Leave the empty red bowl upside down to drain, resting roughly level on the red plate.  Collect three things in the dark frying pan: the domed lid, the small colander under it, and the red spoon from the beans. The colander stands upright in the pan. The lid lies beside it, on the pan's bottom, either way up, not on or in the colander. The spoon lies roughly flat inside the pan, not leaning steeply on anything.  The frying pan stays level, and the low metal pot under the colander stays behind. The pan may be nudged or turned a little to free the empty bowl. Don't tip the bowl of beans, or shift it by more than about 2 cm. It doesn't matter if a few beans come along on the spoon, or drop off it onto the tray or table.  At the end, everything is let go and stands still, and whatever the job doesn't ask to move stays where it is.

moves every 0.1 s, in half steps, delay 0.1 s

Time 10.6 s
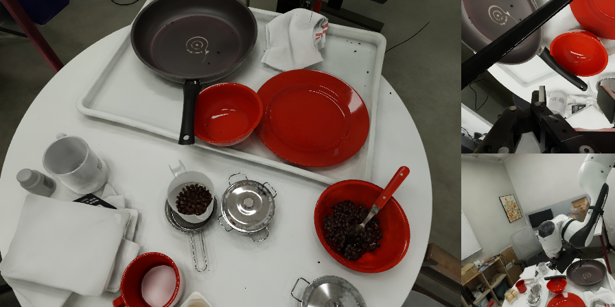C563 R530573361443582496545527415057e555457465

R434634364476520535500
R434636368478518533495
R434638370480516531500
R437636378484514527500
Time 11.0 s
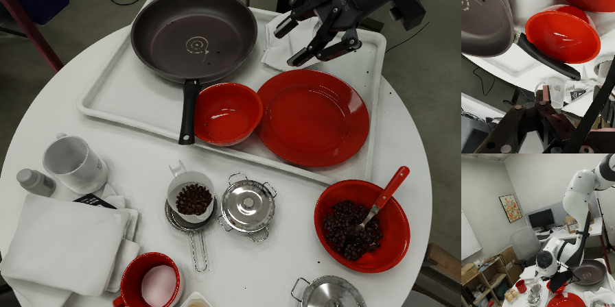C563 R521593345431572492534522409050e548473443

R439634386487512523500
R452604405489510519500
R462576424491508515500
R475538444493506512500
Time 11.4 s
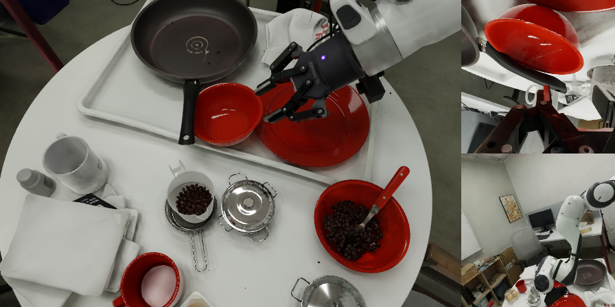C563 R514613332425566492528520406050e547492429

R484510461495504510500
R488492473498502508500
R491486481498502508500
R491486487500500508500
